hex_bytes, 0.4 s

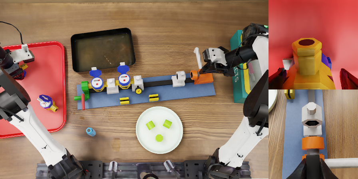R 271 789 338, -65 76 -4, -7 0 100, 15. L -489 875 365, 0 100 -2, 61 -1 -80, 64. Camera 906, 0 95 31, 100 0 0

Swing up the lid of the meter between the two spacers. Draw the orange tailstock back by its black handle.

805800801800800800FFF8058027F9800800800510
